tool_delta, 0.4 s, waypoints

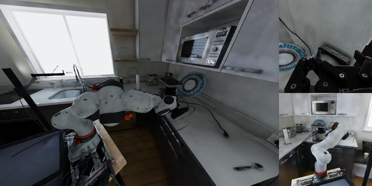R 358 529 657, 45 71 54, -80 59 -11, 87. Camera 619, 0 45 89, 100 0 0

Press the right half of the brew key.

R501499501501500501501
